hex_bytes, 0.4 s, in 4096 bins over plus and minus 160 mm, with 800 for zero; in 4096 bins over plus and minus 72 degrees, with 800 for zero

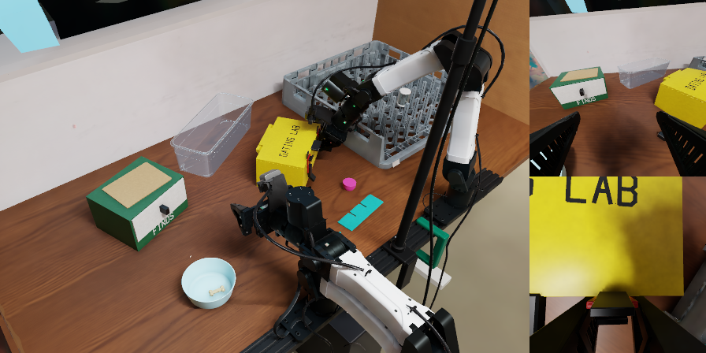R 169 817 1086, -44 88 18, 28 -6 96, 33. L -29 722 750, -62 16 77, 78 6 62, 96. Camera 881, 0 66 75, 100 0 0

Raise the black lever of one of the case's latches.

7D47FC7F980496680BA64800800800800800800016
